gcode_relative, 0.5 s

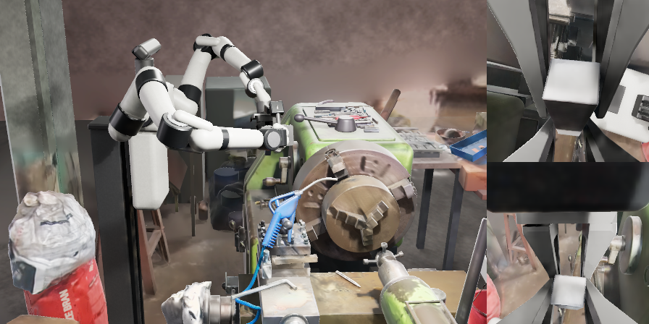R 396 19 59, -30 92 -26, 95 31 0, 22. L 386 48 28, 15 -46 -88, -95 -31 0, 21. Camera 494 -1751 610, -10 93 -34, 99 11 0

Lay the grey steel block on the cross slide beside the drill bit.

T1 G91 G1 X-0.9 Y0.6 Z0.1 A0.0 B0.0 C0.0 S0.0
T2 G91 G1 X2.2 Y1.3 Z0.5 A0.1 B-0.3 C0.1 S35.9
